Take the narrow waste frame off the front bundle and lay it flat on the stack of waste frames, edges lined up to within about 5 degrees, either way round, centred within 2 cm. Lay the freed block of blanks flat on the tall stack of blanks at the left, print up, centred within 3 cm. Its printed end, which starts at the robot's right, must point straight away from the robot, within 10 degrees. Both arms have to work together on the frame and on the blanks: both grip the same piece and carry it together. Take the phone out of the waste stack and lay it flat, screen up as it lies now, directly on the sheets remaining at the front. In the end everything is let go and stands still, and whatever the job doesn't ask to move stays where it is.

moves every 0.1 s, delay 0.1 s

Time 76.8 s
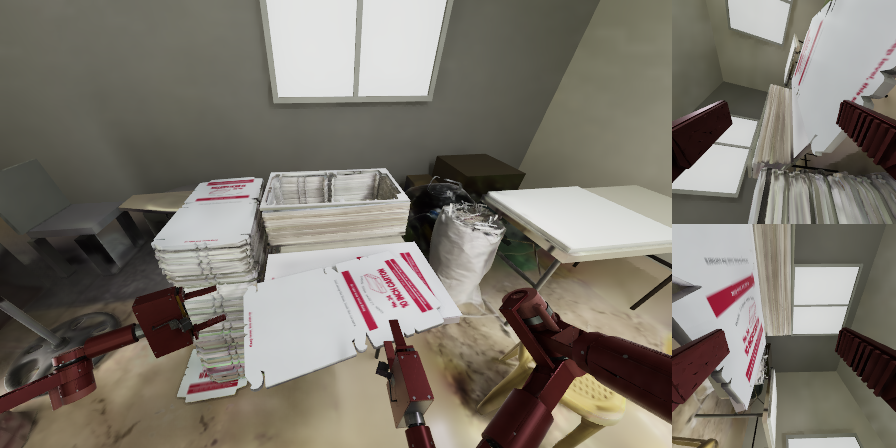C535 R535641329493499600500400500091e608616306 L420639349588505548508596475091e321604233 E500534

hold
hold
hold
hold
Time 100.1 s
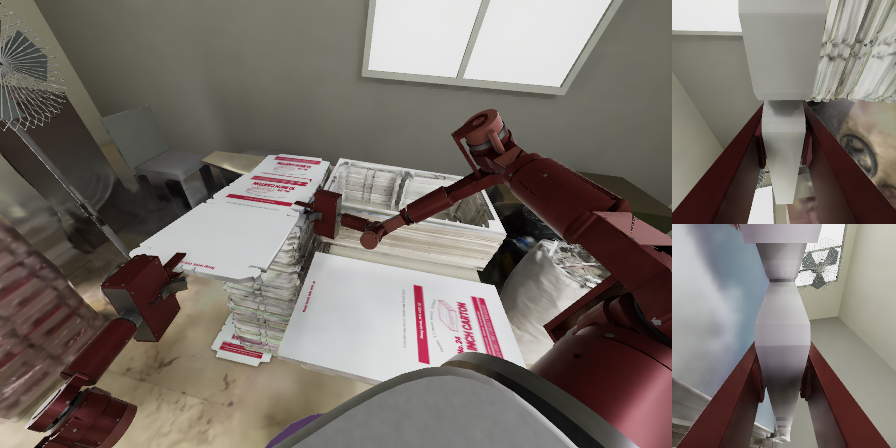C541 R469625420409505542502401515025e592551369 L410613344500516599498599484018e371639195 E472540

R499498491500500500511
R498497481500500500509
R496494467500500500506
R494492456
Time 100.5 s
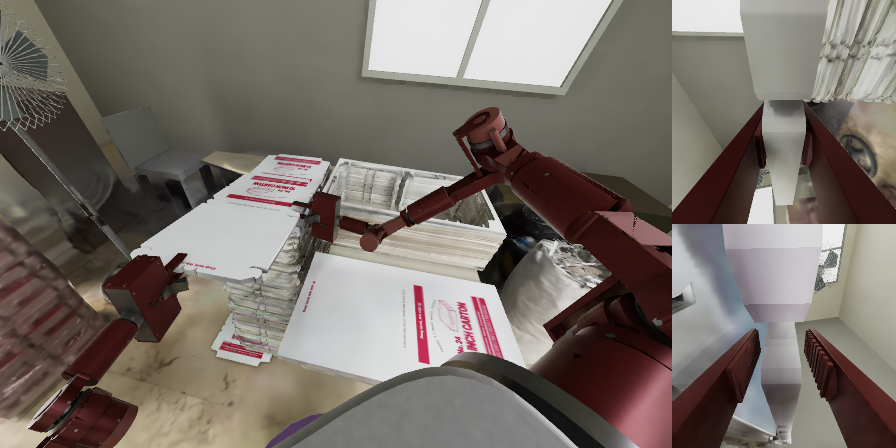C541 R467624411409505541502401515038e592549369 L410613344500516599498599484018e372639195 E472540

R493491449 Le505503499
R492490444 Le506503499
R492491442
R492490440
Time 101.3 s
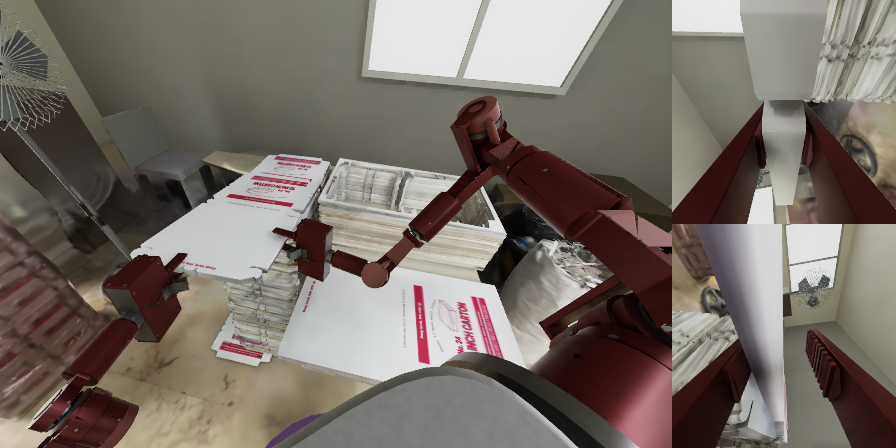C541 R461615363409504542502401514039e582547368 L411613344500516599498599484018e373640195 E472540

R495495465
R497497476e480499498
R498498488500500500495e486497498
R499500496500500500495
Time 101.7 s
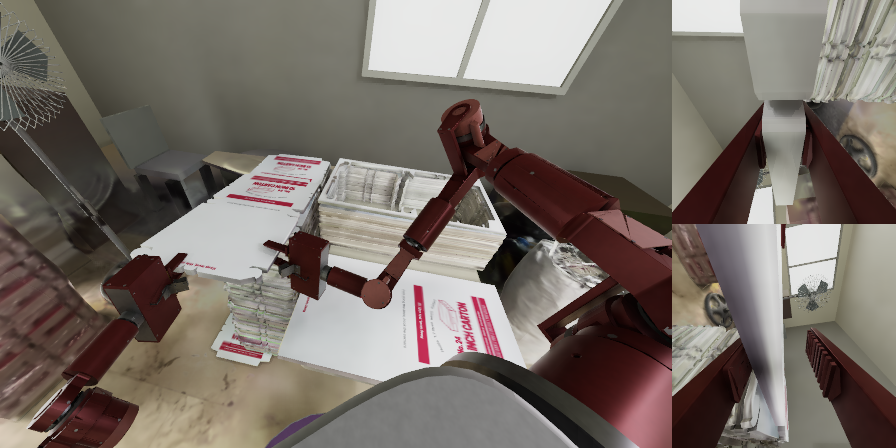C541 R459613352409504541503401515037e575548368 L411613344500516599498599484018e373640195 E472540

R501500500500500500493
R501500500500500500493
R500499500500500500493
R500499500500500500493
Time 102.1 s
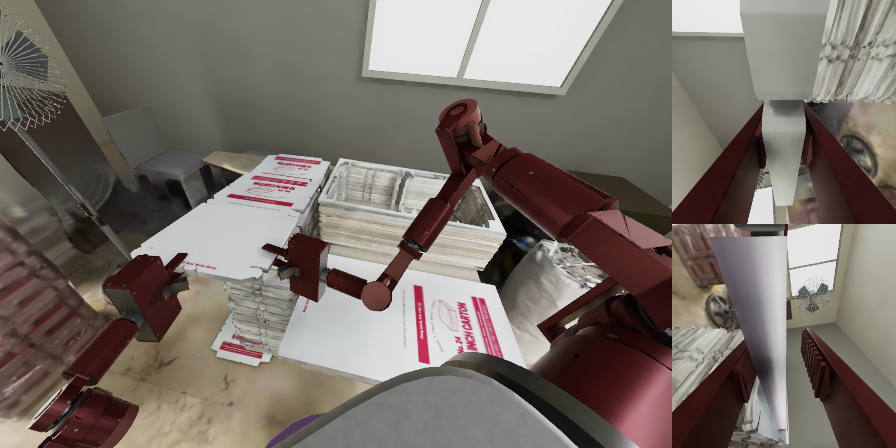C541 R459614352409504541502401515028e574548368 L411613344500516599498599484018e373640195 E472540

R500499500500500500493
R500500500500500500493
R500499500500500500493
R500499500500500500493
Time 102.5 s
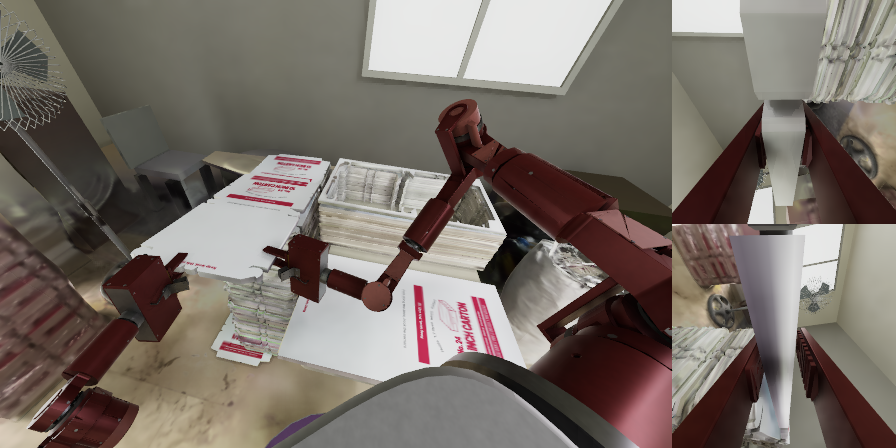C541 R459615352409505541501401515020e574548368 L411613344500516599498599484018e373640195 E472540

R500499500500500500493
R500499500500500500493
R500499500500500500493
R500499500500500500495
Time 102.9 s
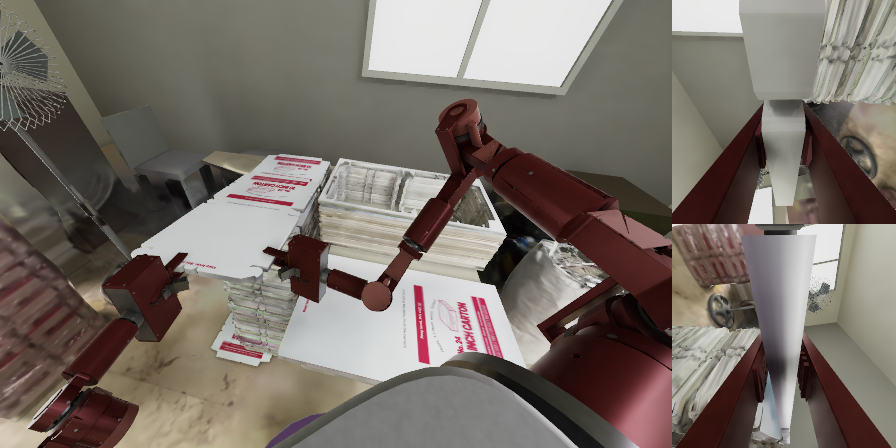C541 R459615352409505541501401515017e574548368 L411613344500516599498599484018e373640195 E472540

R500499500500500500495
R500499500500500500507
hold
hold
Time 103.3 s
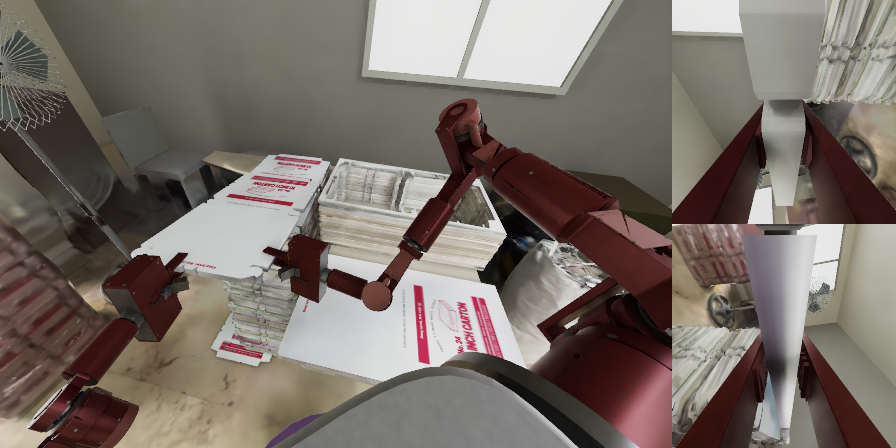C541 R459615352409505541501401515017e574548368 L411613344500516599498599484018e373640195 E472540

hold
R500499500501500501500
R500500499 L499500499501500501500
R501502503502500501500 L501500503502500501500
R502502508503500501500 L502501508502500501500
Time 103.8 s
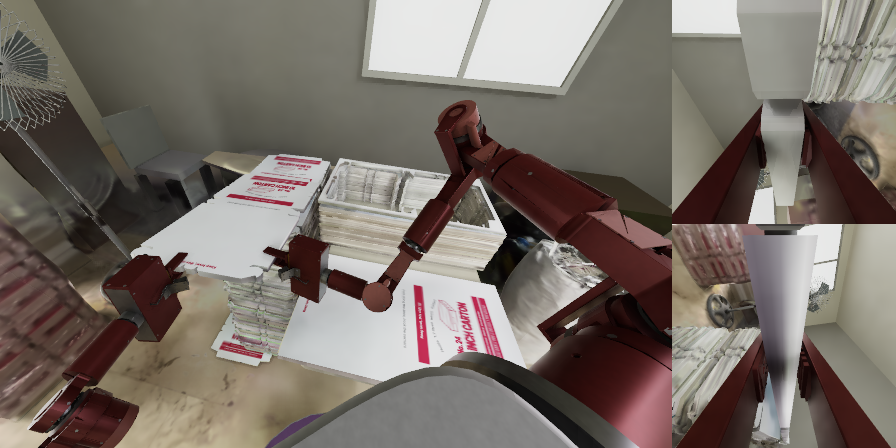C541 R459615352409504541502401514017e574548368 L411613344500514599497599486017e374641196 E472540

R504504517503500501500e501497500 L503503517502500500500
R505505524503501501500e503495500 L505504524502500500500
R506505531 L506504532502500500500
R507505536 L507505537
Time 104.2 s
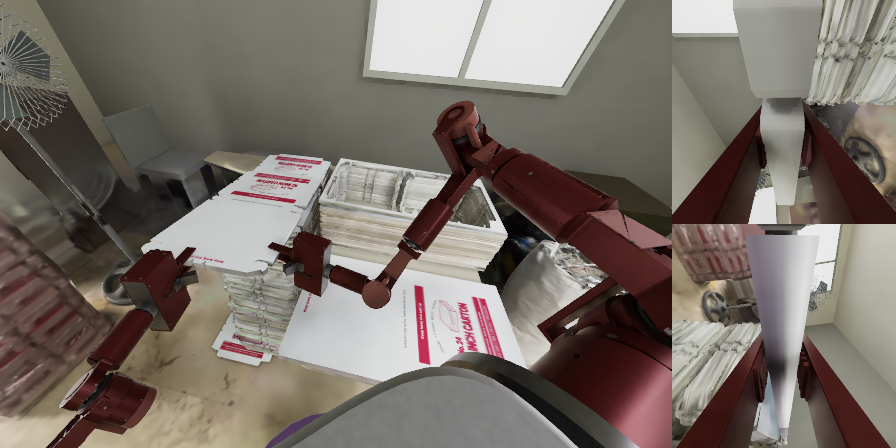C540 R464617363409502542503401512017e580547369 L416615356500512599496599488017e380642204 E472540

R507504538503500500500 L507505538502500500500
R507505538503500500500 L507505538
R508505537 L508505538502501499500
R508504537502501500500 L508505538
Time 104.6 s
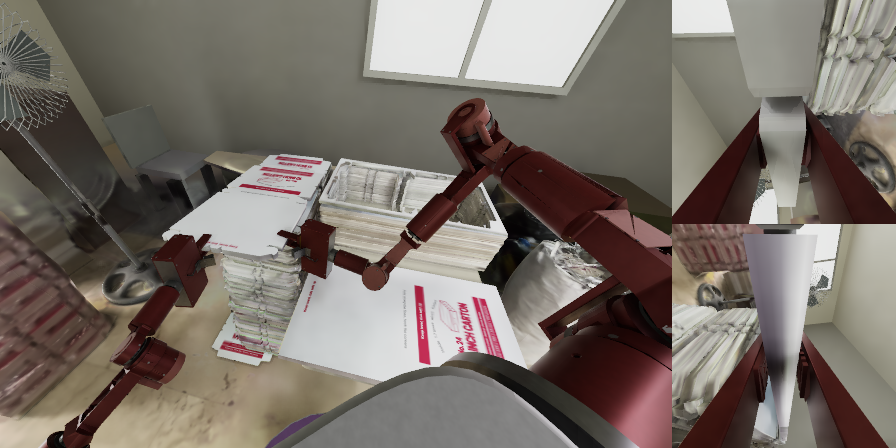C540 R468620380409501542503401510016e586546369 L418618372501510600496599490017e387642216 E472540

R507505538503501500500 L507506538
R507505538 L507505539502500499500
R508506537502500500500 L508505539
R507506537 L508506538501500500500e518491529
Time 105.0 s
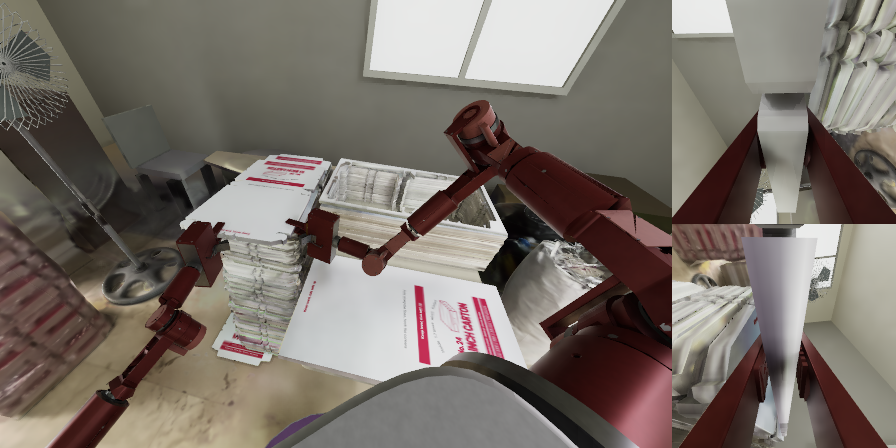C540 R471623396410501543503400508016e589546370 L421622389501508600497600492016e395640228 E472540

R507506536503500499500e500502500 L507504537502500499500e518490529
R507505536503500499500 L507505537502501499507
R506506531 L507507533
R505506526502500499500 L506507528
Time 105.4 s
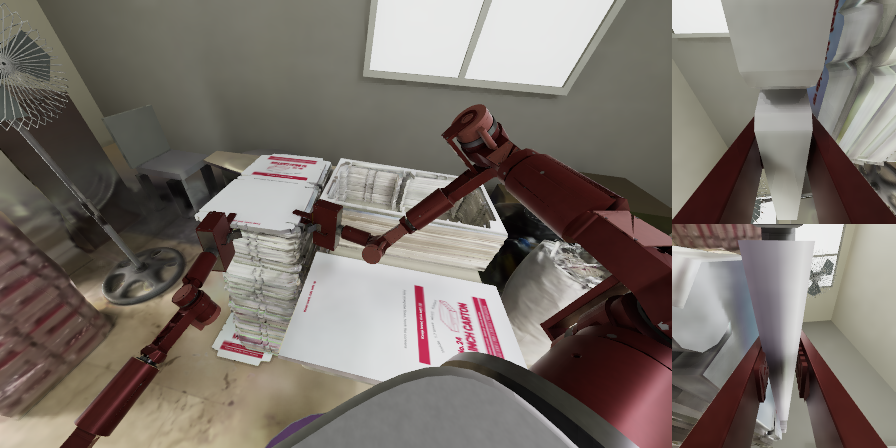C540 R473625412410501543502400506016e590548370 L424625404502505600497600495016e405637239 E472540

R504507520502500499507 L505508521501500498500
R503507515 L504508516
R502506510501500499500 L504508511e511495509
R501504506 L503506508500500498500e503495507
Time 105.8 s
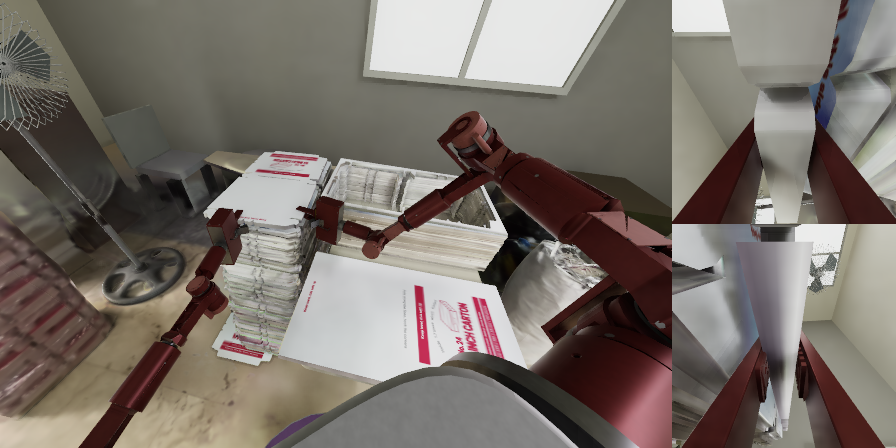C540 R475628419410502544500400505015e589550370 L425628411501504600500600496015e414635244 E472540

R501502503 L501502505
R501502501 L501501503
hold
hold
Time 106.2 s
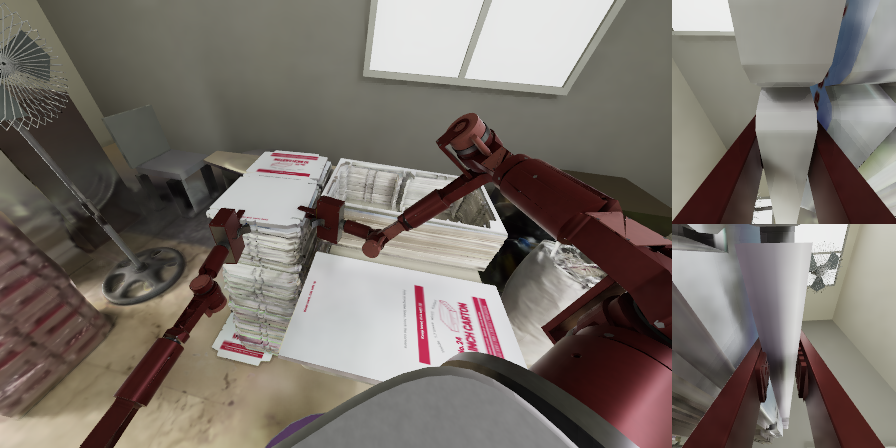C540 R475629421410502544500400505015e589550370 L426629413502504600500600496015e415634246 E472540

hold
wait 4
L500498500
L501497500
L501496498498500499514
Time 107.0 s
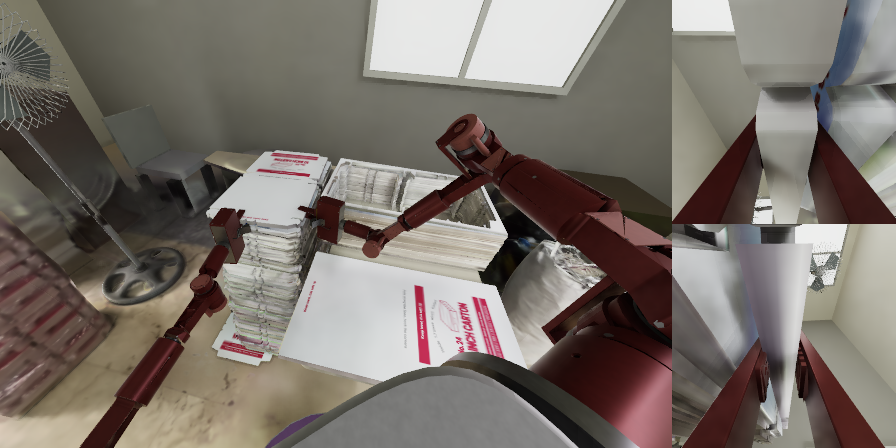C540 R475629421410501544500400504015e589551370 L426629413502504600500600496015e412634246 E472540

L500496496497500499510e466492502
L497497493495500499509
L499497490493500500507
L498498490488500499507
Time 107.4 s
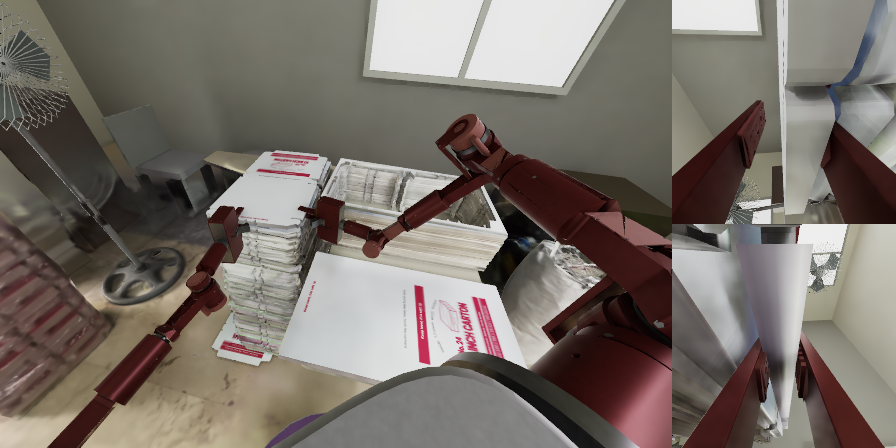C540 R475629420410502544500400504015e589551370 L426627410501512599500599488034e400628248 E472540

L498500492483500500505
L500499497478500499506
L499500501475500500500
L500498503478500500500
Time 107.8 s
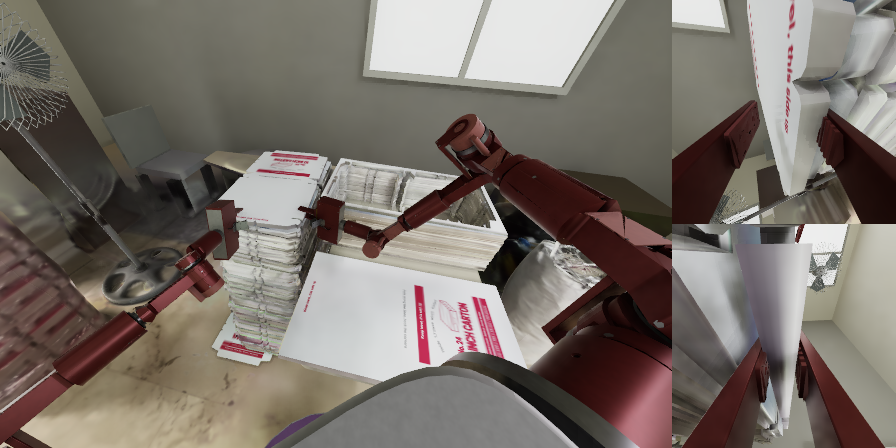C540 R475629420410502544500400504015e589551370 L426628408502542591499591458044e386613256 E472540

L500497503483499499500
R501499500500500499514 L500497502490499499500
R503499499500500499505 L501497501495500500500
R509500496500500500504 L501498501
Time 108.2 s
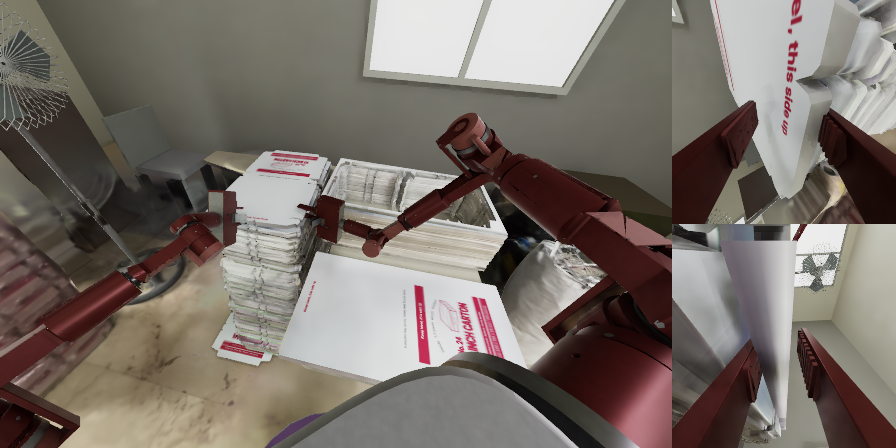C540 R475628420410501544501400504023e590550370 L425628408501558581499581442045e385601265 E472540

R513500493 L501497501
R518496492499500497505 L500499499
R523493490498500494500 L501499498499500499500
R522484490496500489514 L501499495497500499500
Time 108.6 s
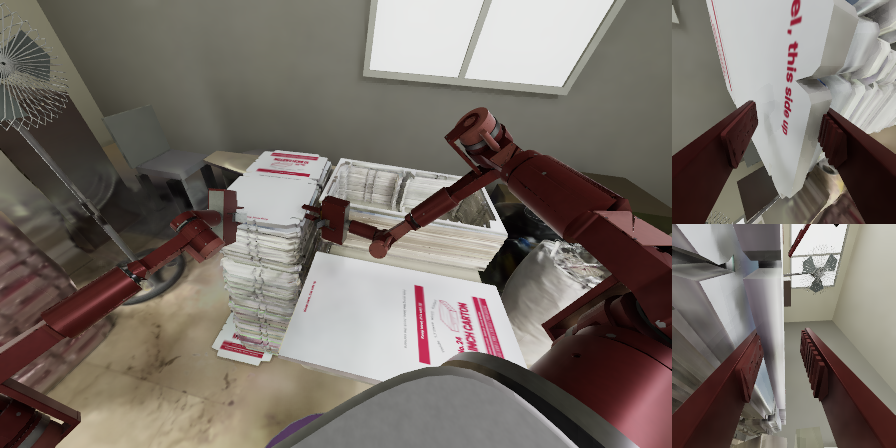C540 R482627416410506543497400506031e595541368 L426628408502559581499581441045e386600266 E472540

R521476492493500484513 L500499493496500500500
R519468492491500478522 L499499490495499500505
R516457494490500475519 L499497488495500499505
R519459495489500474522 L497493484496500499500e487491498
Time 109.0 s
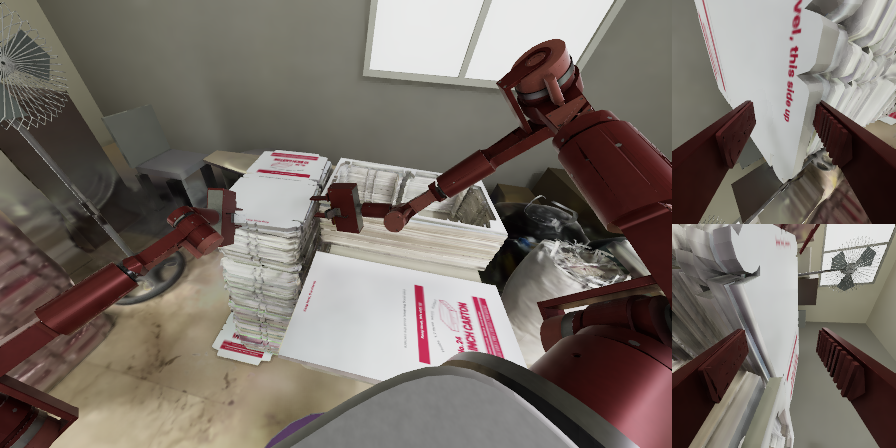C541 R487616411417539540466408520062e599515357 L423627403502564577499577436050e381598264 E472540

R520457496490500473518 L495492480496499500500e484492495
R531470500492499474515 L491489479
R540478504494498477510 L490486478
R552488512495498480505 L491489482
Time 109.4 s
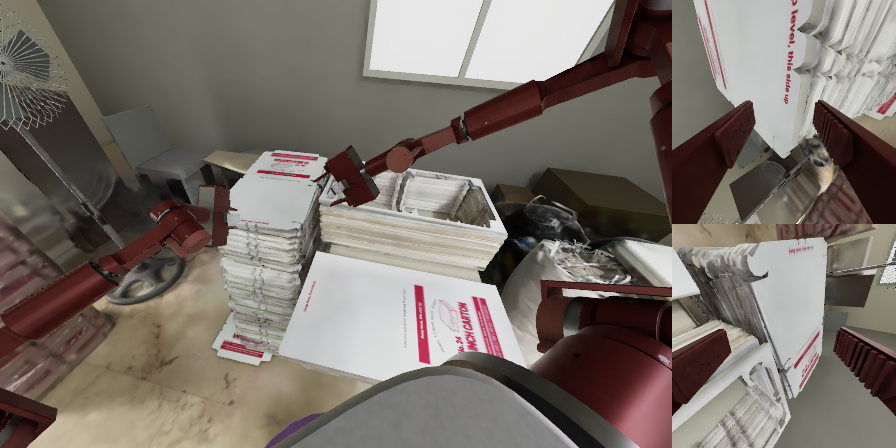C540 R504603412439572531434431530090e608495343 L423622395501567574499574433050e378596263 E472540

R564498518496498481500 L494492486
R568503521497498482500e517501495 L497496492
R571506521497497482500e509499496 L499499497
R571507520497497483500
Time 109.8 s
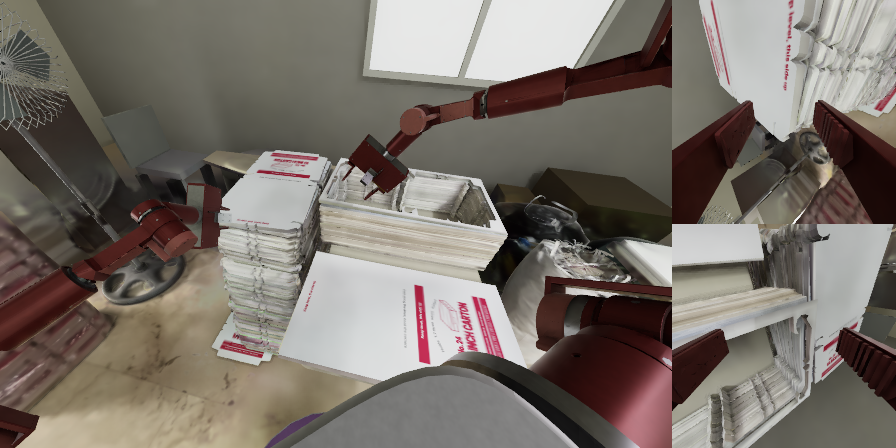C540 R531604421460588525416454529092e617497341 L421619392501567575499575433050e374596261 E472540

R571507521497497483500
R572507521497497482500
R573507520497497482500
R568506520498497483500e491500505
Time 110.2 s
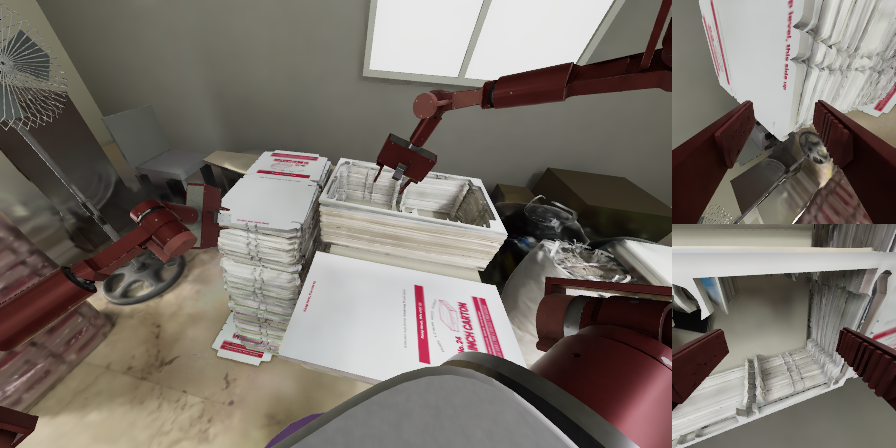C540 R562606430483596520406478526092e618498342 L421619392501567575499575433050e374596261 E472540

R565506520498498484500e487500506
R553505514498498487500
R539504510498498491500
R522502505499499495500
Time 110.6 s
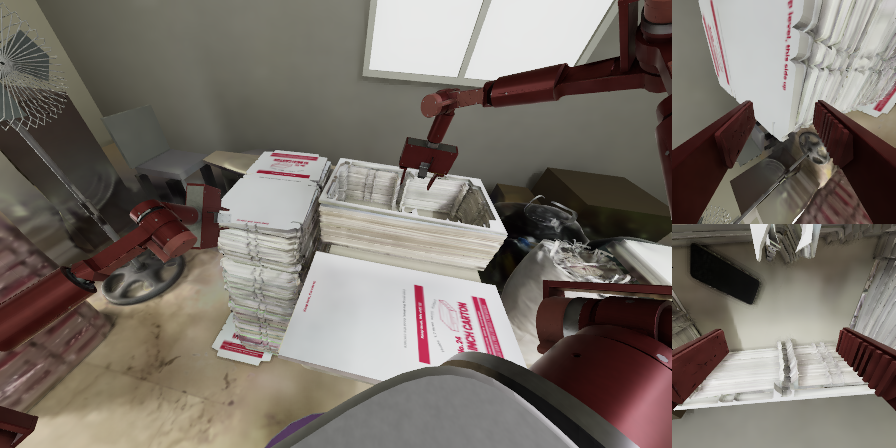C540 R585608437501598518403497523092e616499345 L421619392501567574499574433050e374596261 E472540

R510501501
R504500500
hold
hold
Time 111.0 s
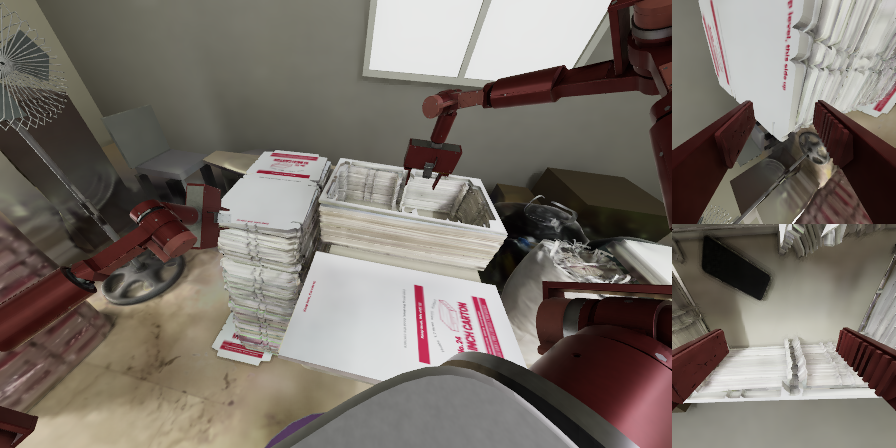C540 R587609438503598518403499523092e616500346 L421619392501567574499574433050e374596261 E472540

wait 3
R503503498499497499500
R504506498499493499500
R508512497498486499500
R512517495496481499500
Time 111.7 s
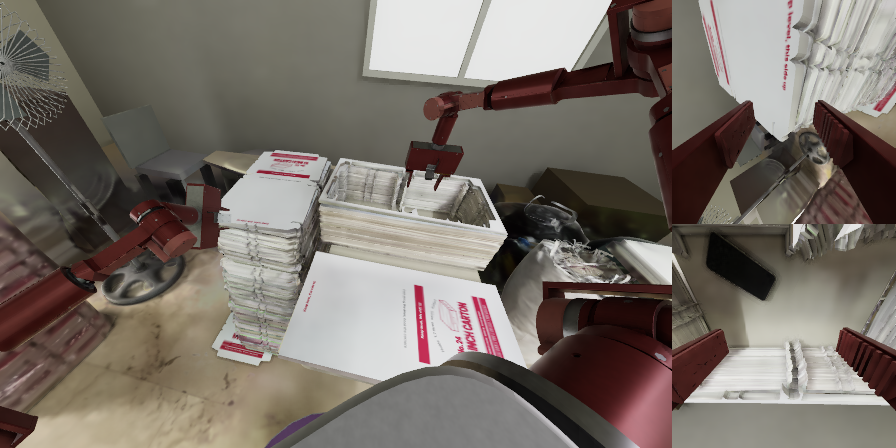C540 R590611437503599516401501510092e618502346 L421619392501567574499574433050e374596261 E472540

R515522493495477499500
R517526493495473499500
R518527493495472499500
R517527492496472499500
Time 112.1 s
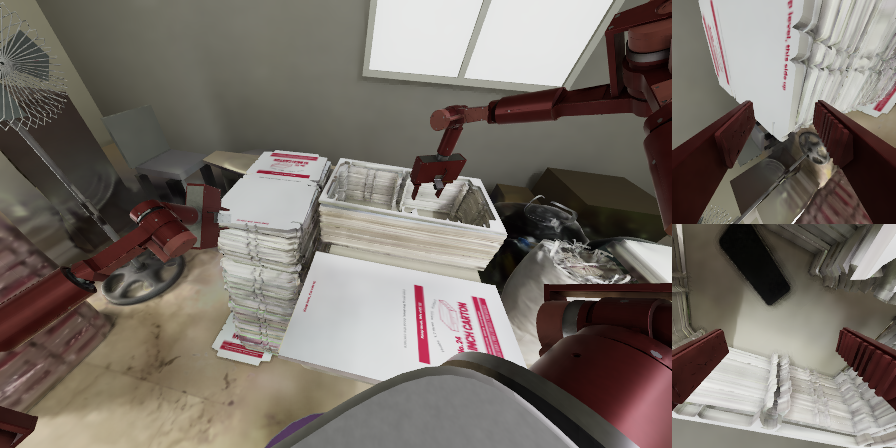C541 R593622433500600509405503469092e621510348 L418620390501567574499574433050e371596259 E472540

R517527492496473499500
R517527492495473498500e503515507
R514530493496478498500e499514509
R512533494497483499500
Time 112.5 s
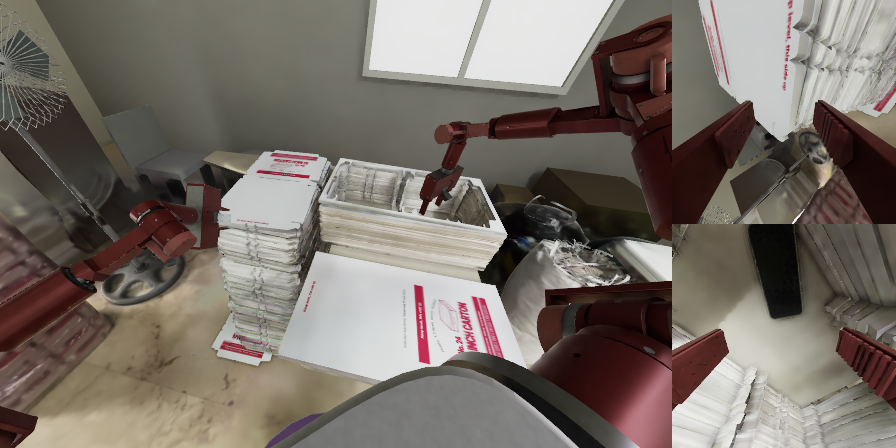C541 R599635430500600502425501434092e624517351 L418620390501567574499574433050e371596259 E472540

R507538495498489500500
R503542496499495500500
R501540496
R501536497
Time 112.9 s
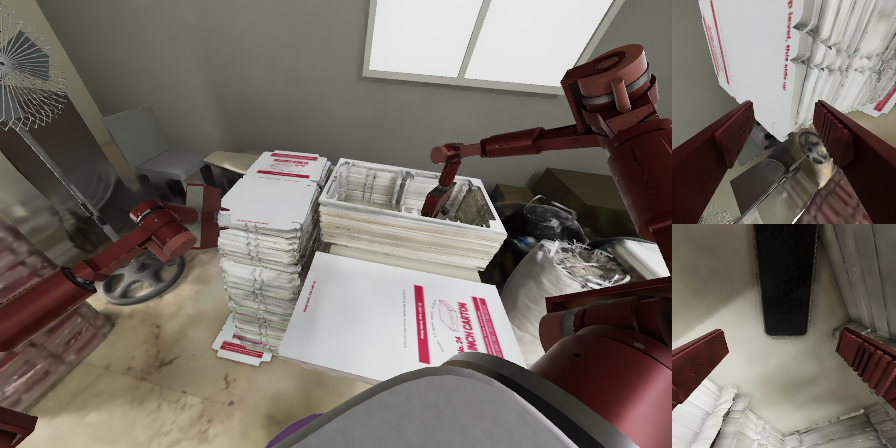C541 R602652428500600500433500426092e623525355 L418620390501567574499574433050e371596259 E472540

R500526498
R500518498
R500509499
Re495499502
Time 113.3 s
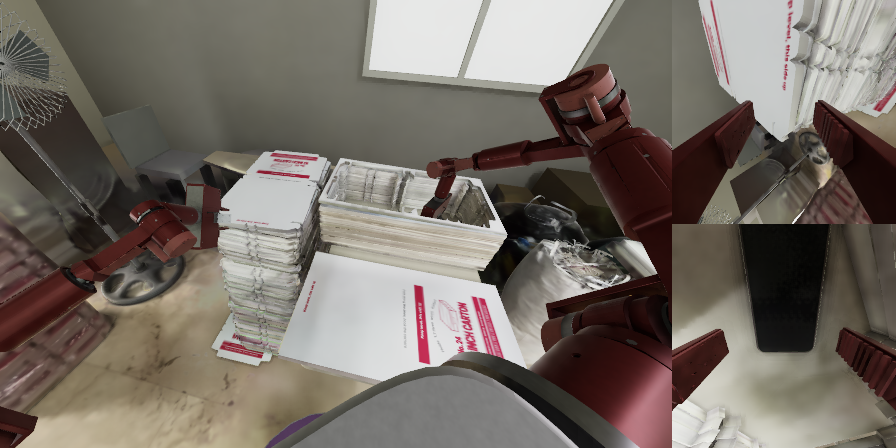C541 R602660428500600500432500426092e622529357 L418620390501567574500574433050e371596259 E472540

hold
hold
hold
hold
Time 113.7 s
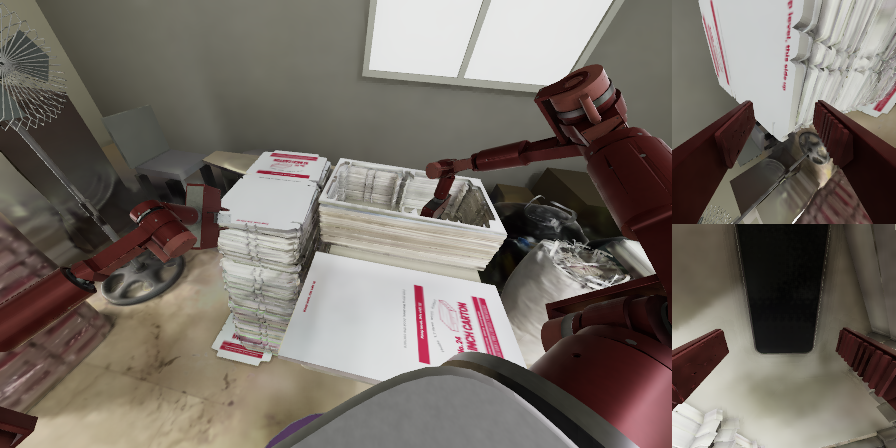C541 R601661428500600500432500426092e621529358 L418620390501567574500574433050e371596259 E472540

R500501499
R501504499
R502508498
R501511498
R501513498
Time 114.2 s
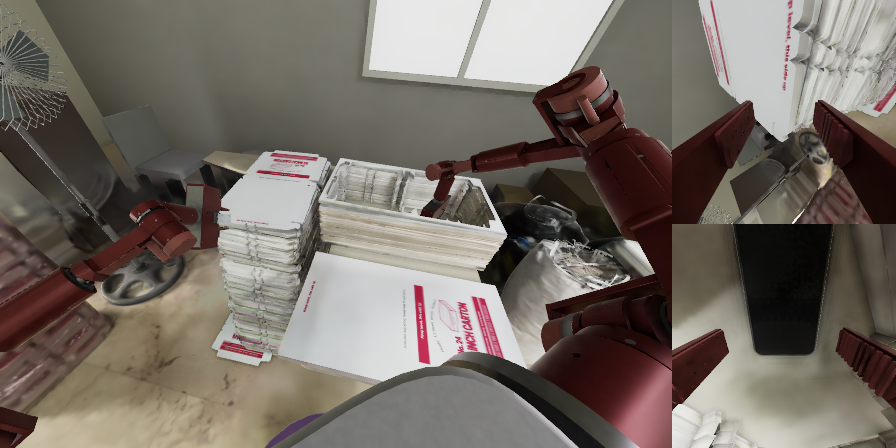C541 R602663427500600500433500426092e621530358 L418620390501567574500574433050e371596259 E472540

R501515498
R500513499
R500512500
R500509500
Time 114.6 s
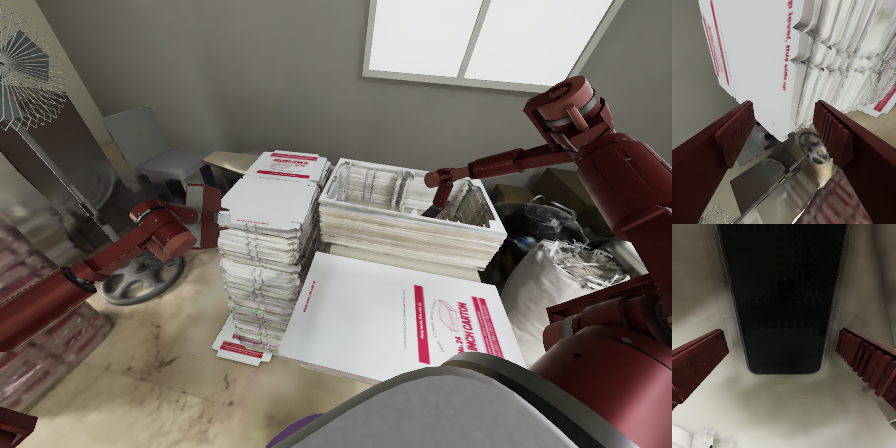C541 R603669427500600500432500426092e620533360 L418620390501567574500574433050e371596259 E472540

R500506500
R500503500500500500493
R500500500500500500493
R499499500500500500487
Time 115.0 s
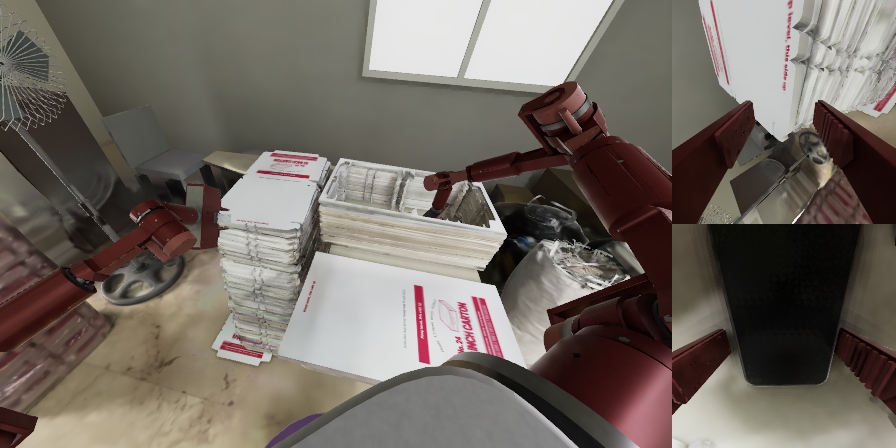C541 R603671427500600500432500426086e619534360 L418620390501567574500574433050e371596259 E472540

R499500500500500500487
R500500500500500500487
R500499501500500500493
R500499500500500500493
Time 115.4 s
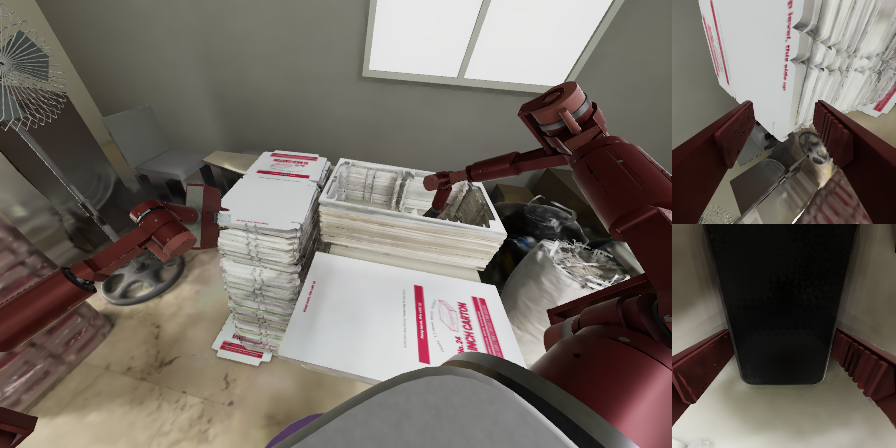C541 R603671427500600500432500427080e619535360 L418620390501567574500574433050e371596259 E472540

R500500500500500500493
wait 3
R500496500
R500494500
R502487503
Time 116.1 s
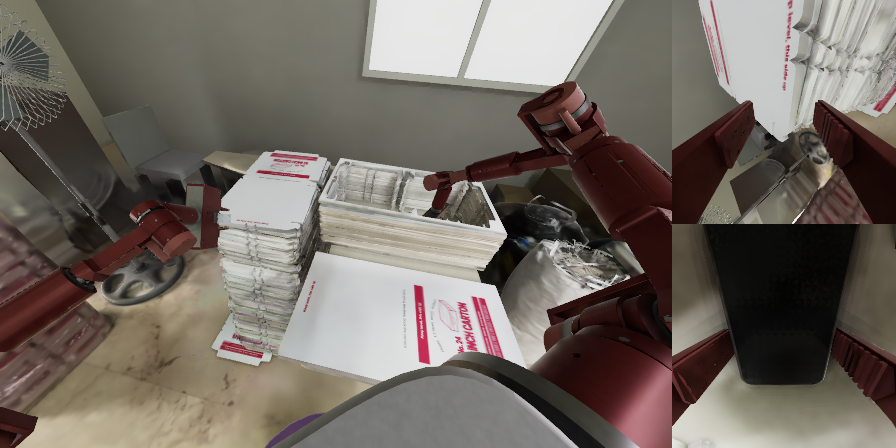C541 R602670427500600500432500426080e620534360 L418620390501567574500574433050e371596259 E472540

R503480506
R505472512
R507466516
R507457515
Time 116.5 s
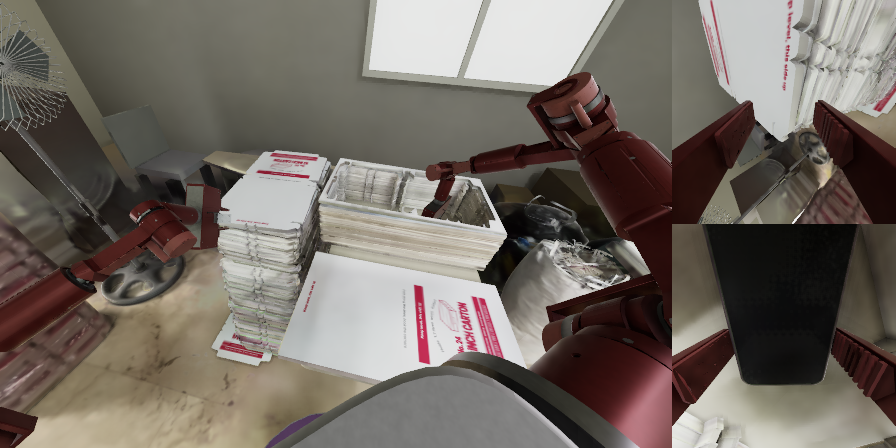C541 R605660431501600499433500426080e621530358 L418620390501567574500574433050e371596259 E472540

R507450513
R504443509
R501439505
R498438502
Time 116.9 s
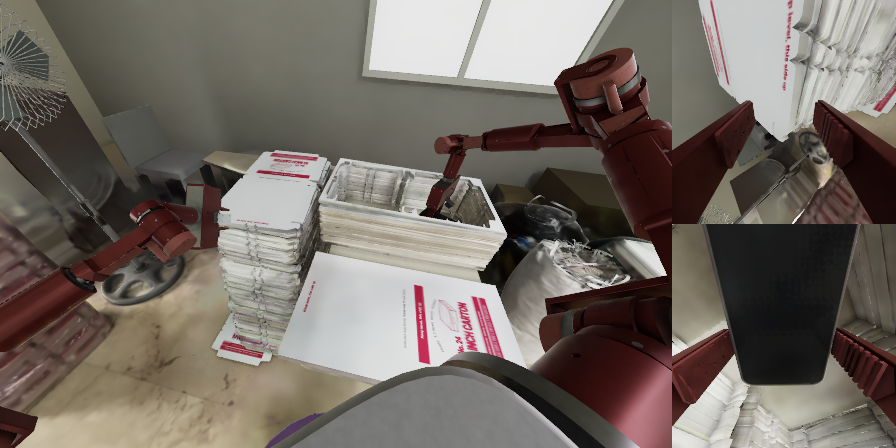C541 R606636434500600499432499426080e622521354 L418620390501567574500574433050e371596259 E472540

R496438499e498469485
R487450489e498468482
R478461480
R467477467
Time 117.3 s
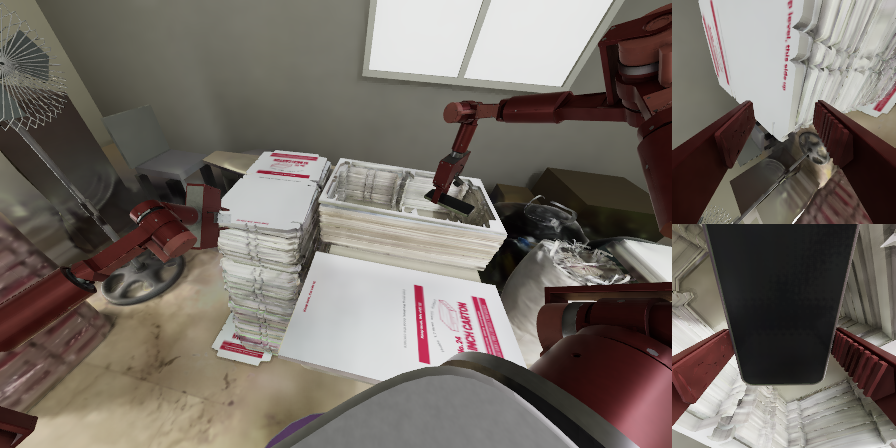C540 R605615430500600499432499427080e626509347 L421619392501567574499574433050e374596261 E472540

R458489459
R453496454
R452498452
R451498451e482471481
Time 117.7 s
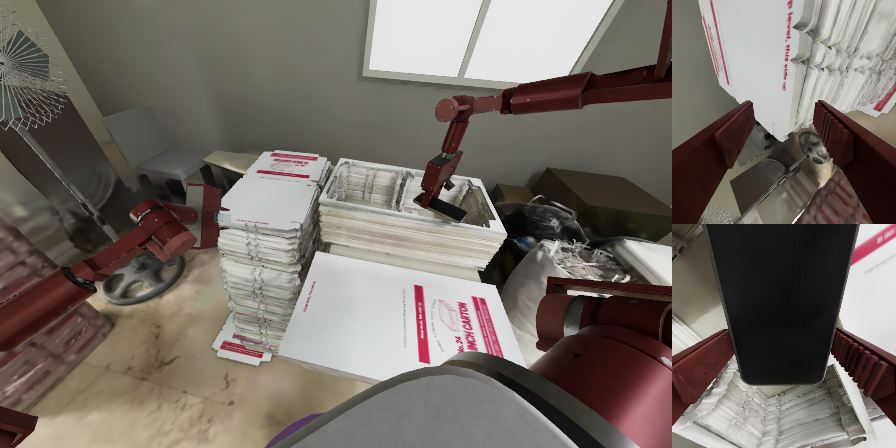C540 R586612411500600499432500427080e624498339 L421619392501567574499574433050e374596261 E472540

R451498451e476471482
R452499452
R452500452
R458510455
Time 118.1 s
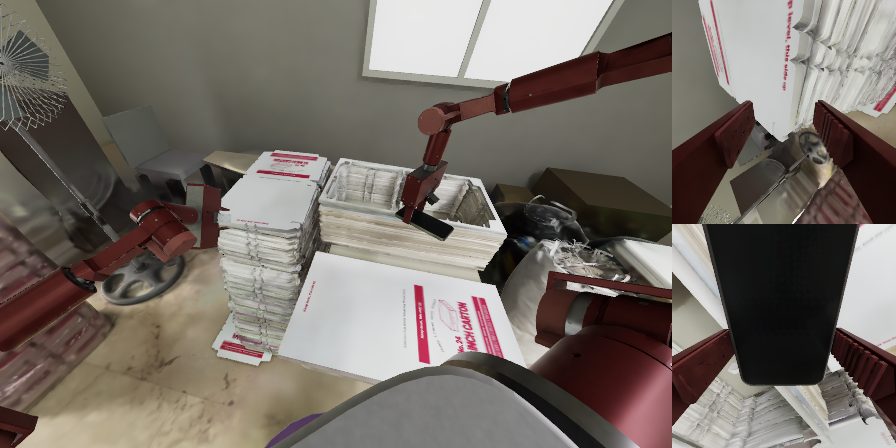C540 R565612390501600499431500427080e615488333 L421619392501567574499574433050e374596261 E472540

R465519458
R476534462
R485546466e463498508
R492555469e455503513
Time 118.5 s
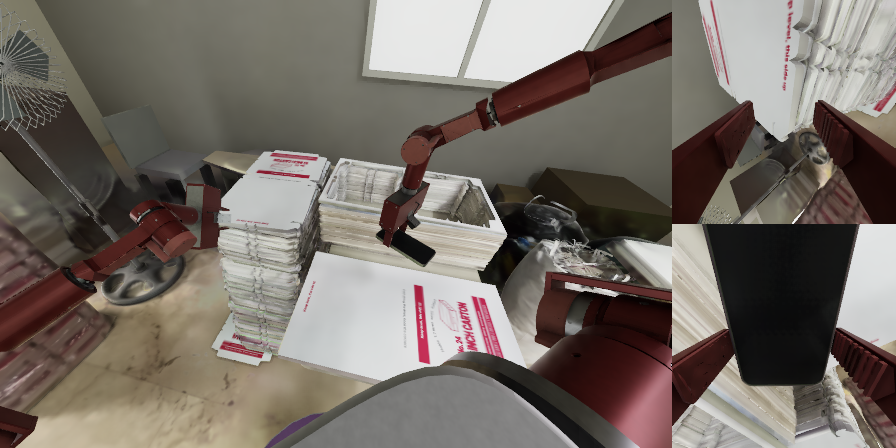C540 R553625374500600500432500427080e602485334 L421619392501567574499574433050e374596261 E472540

R496562472
R497559475
R497553477
R499543482
